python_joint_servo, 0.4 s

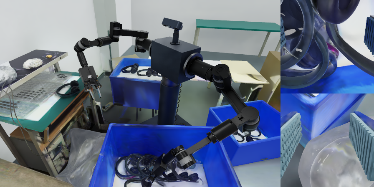R joints 9 71 -46 -48 -77 111, 580 -91 129, 2 68 -73, 100 5 7, 42. L joints 33 25 -80 78 -40 50, 474 365 -255, 26 -34 -91, 81 59 1, 67. Camera 852 823 775, -47 -68 -56, -83 56 0
right.servo_j([0.159, 1.239, -0.811, -0.842, -1.340, 1.944])
right.gripper.move(0.042)
left.servo_j([0.570, 0.436, -1.402, 1.354, -0.693, 0.878])
left.gripper.move(0.067)

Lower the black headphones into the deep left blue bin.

right.gripper.move(0.044)
left.servo_j([0.545, 0.378, -1.455, 1.352, -0.718, 0.875])
left.gripper.move(0.068)
